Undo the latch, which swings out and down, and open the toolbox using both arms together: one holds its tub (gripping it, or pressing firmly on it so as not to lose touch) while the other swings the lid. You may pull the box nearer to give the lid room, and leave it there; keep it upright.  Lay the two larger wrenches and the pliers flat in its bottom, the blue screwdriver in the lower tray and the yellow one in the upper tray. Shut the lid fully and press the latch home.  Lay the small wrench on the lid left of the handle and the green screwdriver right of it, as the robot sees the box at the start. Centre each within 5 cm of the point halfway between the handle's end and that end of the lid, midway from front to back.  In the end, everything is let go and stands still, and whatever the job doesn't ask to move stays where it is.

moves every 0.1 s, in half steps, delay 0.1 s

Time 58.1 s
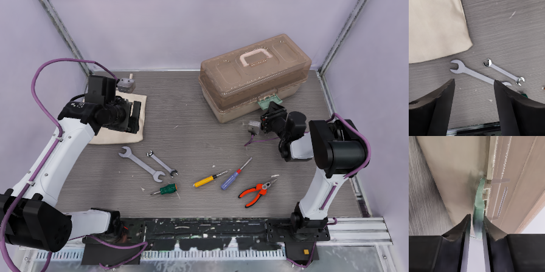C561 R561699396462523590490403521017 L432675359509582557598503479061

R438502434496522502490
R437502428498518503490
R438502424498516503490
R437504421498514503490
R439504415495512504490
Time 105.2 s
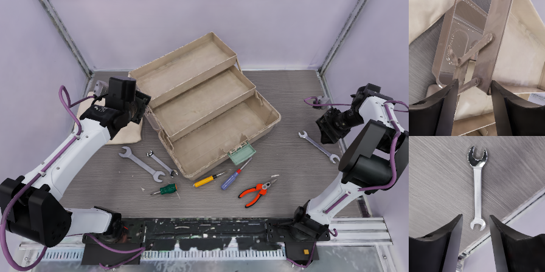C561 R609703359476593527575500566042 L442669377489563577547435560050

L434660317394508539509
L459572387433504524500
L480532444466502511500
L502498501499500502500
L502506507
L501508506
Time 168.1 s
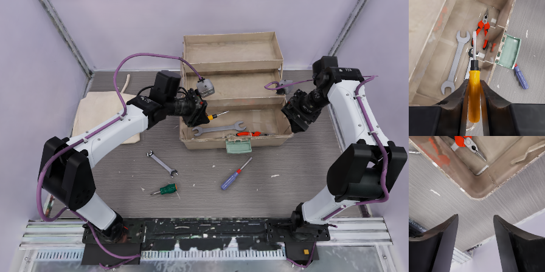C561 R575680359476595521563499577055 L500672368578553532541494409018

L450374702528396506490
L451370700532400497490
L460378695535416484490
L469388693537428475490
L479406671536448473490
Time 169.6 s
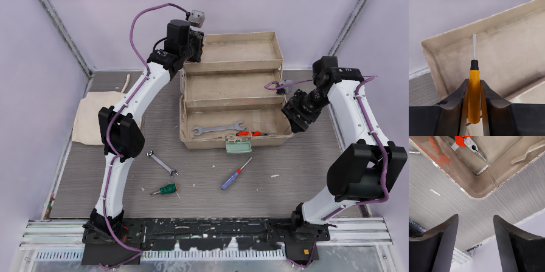C561 R575680359476595521563499577055 L491659433536537585592501460018

L509516530515498491490
L512492524517498491490
L508496519512498494490
L507496513511498496490
L506496512509498495490
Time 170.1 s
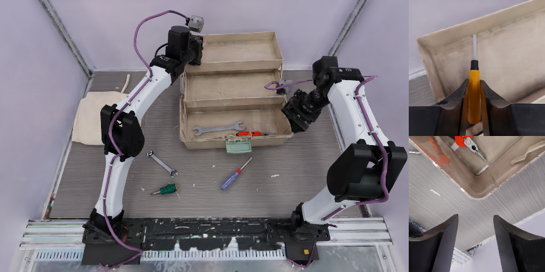C561 R575680359476595521563499577055 L491664435536536586592500461018

L506496512509498495490
L504496511508498496490
L504496511508498496490
L504496511508498496490
L503496510507498498490
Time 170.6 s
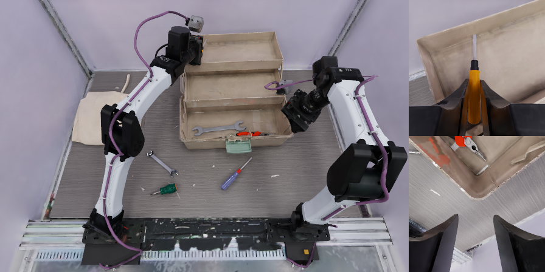C561 R575680359476595521563499577055 L491664436536534587592500462018

L502496507
L501496506
L502496504
L502496504
L502496504
L502496504
L502496504
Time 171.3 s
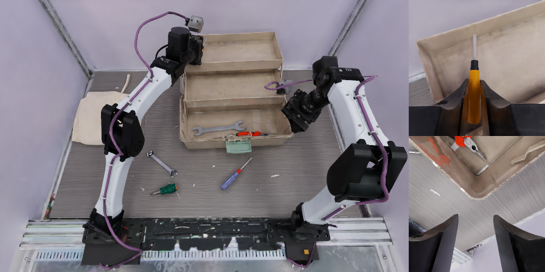C561 R575680359476595521563499577055 L491664437536532587592499462018

L500496503
L500496503
L502496501
L500496500
L500496500
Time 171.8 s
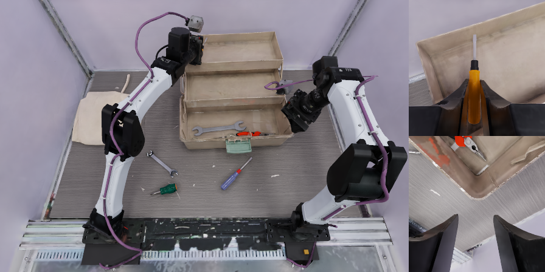C561 R575680359476595521563499577055 L491664437536532588593499462018

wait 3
L500496500
hold
L500496500
hold
L501496498
R512494491502520501500 L501496498500502500518
R526486482503542502500 L501496498500502500518
R543478470508562503500 L501494498500502500517
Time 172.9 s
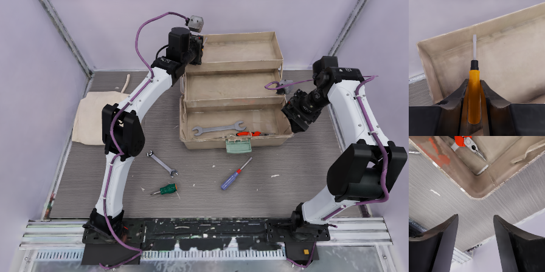C561 R575679359476595522565499576055 L491664437535532588593500463025

R555474459510576503500 L504496498
R551478454509574502500 L499480489497502500500
R548486458506568499500 L494466478493502502500
R528500474503544500500 L493442464492502504514
R514512483498522499500 L494416452493500502514
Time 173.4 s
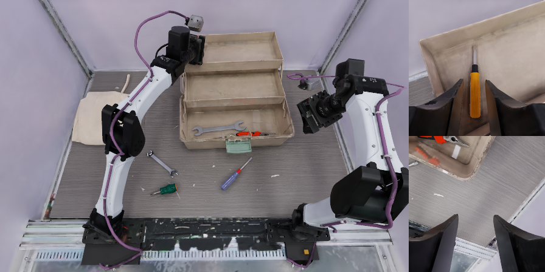C561 R584673353485592536589496546055 L490664436534535587593501463036

R506516489497510500500 L503400444501500498511
R505516494498506499500 L512386436509498495500
R505516494 L517390422512498494500
R504516495 L515384413513496493500
R504516495 L511390407513496493500
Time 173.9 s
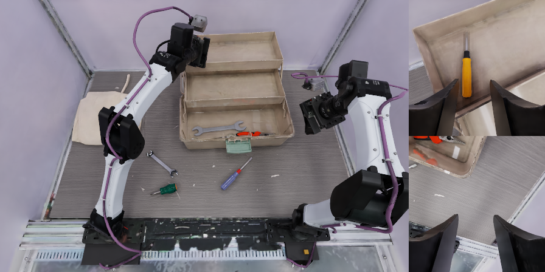C561 R585673352487592537591496542055 L492661427534543583592502461048

R504512495 L510400409512494491500
R504504498 L508420405509494492500
L511430402507492491500
L514448374503492492500
L519454355503490492500
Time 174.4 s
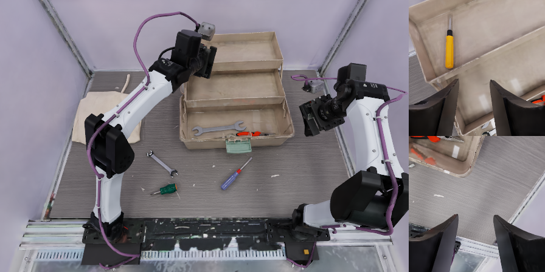C561 R585674351488592537592496540055 L497657409533547581591505460048

L524468336502490491500
L527476331502490491500
L529490335500490490500
L529506342500490490500
L531520347499492492500
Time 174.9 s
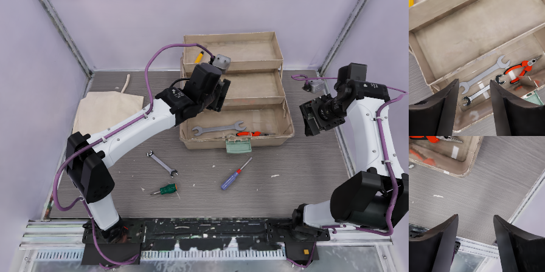C561 R585674351489592537592495540055 L505663376533555577590507456048

L529528348499492492500
L531524359502496491500
L529522368501498488500
L528522382503500487500
L529524394503502487500
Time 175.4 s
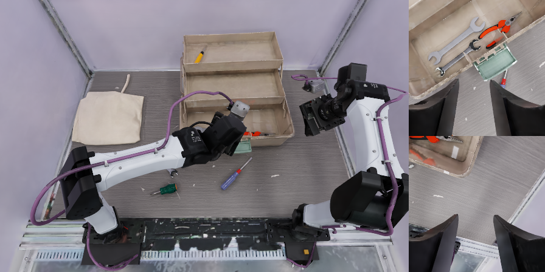C561 R585674351489592537592495540055 L515677345535562570585510449048

L543532409499512482500
L557538423496522476500
L568548454491532470500
L578556475486540466500
L568560500489532469500
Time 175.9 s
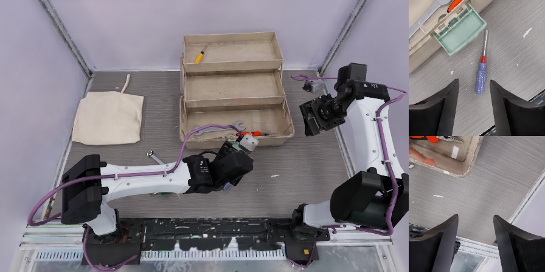C561 R585674351489592537592495540055 L521690327544566561577508436048

L552560515495522474500
L524536521499508482500
L506512518501500488500
L506486512503498487500
L509476512504498485500
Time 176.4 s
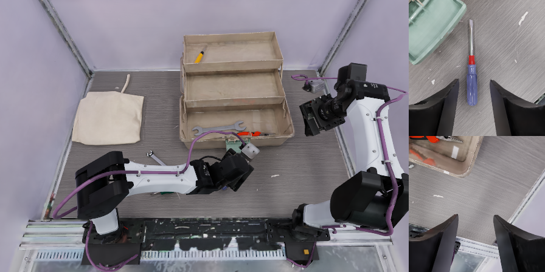C561 R585674351489592537592495540055 L524704327551569552570502428048

L509476512504498485500
L509476512504498485500
L507478511504498485500
L507478511503496487500
L507478511504498488500
L511472509504498488500
L509474505503498490500
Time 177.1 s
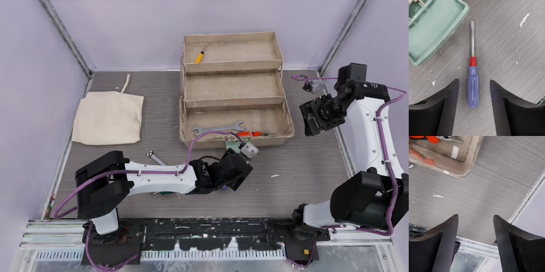C561 R585674351489592537592495540055 L524705328552567553570501429048

L506478502501498493500
L502486501
L500494500
hold
hold
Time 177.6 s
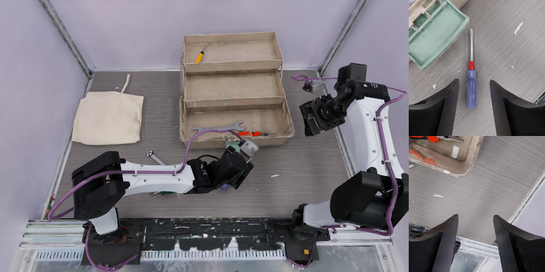C561 R585674351488592537592496540055 L525701328555564554570499429048

hold
L499518494501498498500
L499532489504496495500
L501552498502500494500
L505568514504502495500
L509568517502502497500
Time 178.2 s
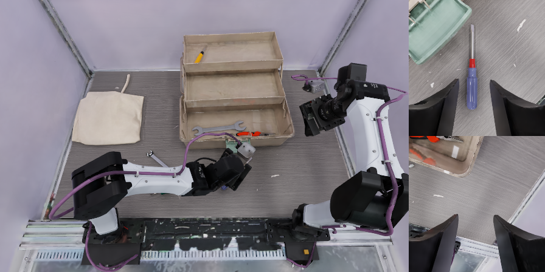C561 R585674351488592537592496540055 L524705328556563554571498430048

L506576512502500501500
L495572504501500506500
L492562497499502507500
L494552495501502506500
L495550496
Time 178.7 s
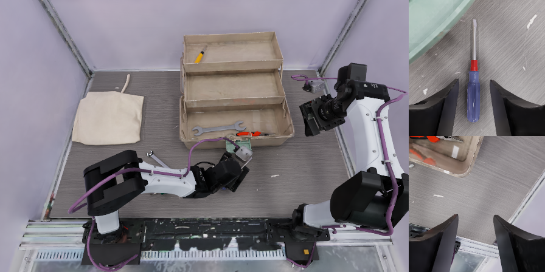C561 R585674351488592537592496540055 L525713329556563554572497430048

L492546494499502507500
L489544494500502510500
L491536493500502510500
L492534494501502508500
L492534494501502508500
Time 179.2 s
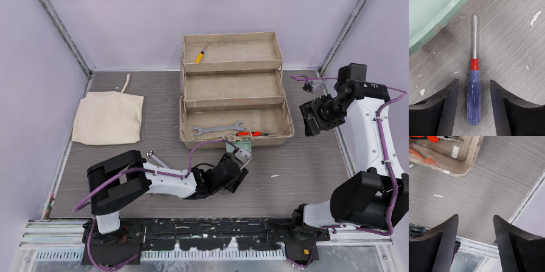C561 R585674351488592537592496540055 L524716329556563554572497430048

L491534495501502508500
L490534497500502510500
L490534497500502510500
L490530497500502510500
L492518497501502506500
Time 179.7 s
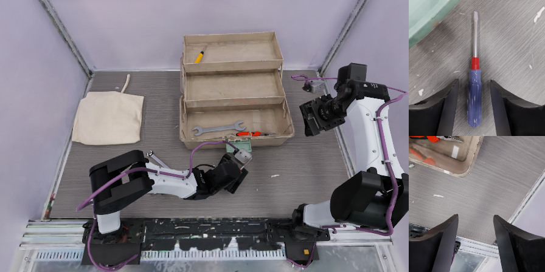C561 R585674351488592537592496540055 L524718329555564554572498430048

L497506500
L496506499
L496506499
L496506499
L496506499
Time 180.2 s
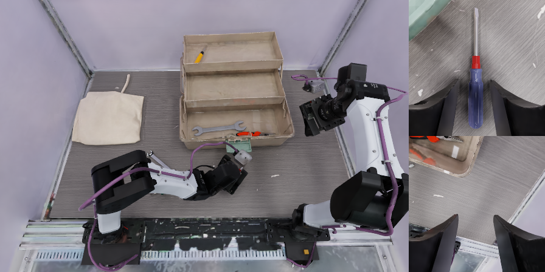C561 R585674351488592537592496540055 L524719329555564554571499430048

L496504499
L496504499
L496504499
L496504499
L497504498
L497504498
L497504498
L496504499
L496504499
L496504499
L496504499
L496504499
L496504499
L496504499
L497504500499500502460
L496504499499500502460
L500504497499500502463
L502504494497502500480
L502504494497502500479
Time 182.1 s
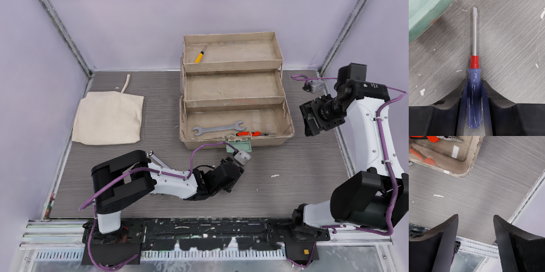C561 R585674351488592537592496540055 L523719329554563555572500430022

L501504496497502500479
L501502496
L501504496
L500502497
L500502497
hold
L500502497
hold
L500502497
L489478494497498508490
L476452494497498513490
L481440465486514522490
L489428439476534524490
L515414425461562518490
L529408421446584511490
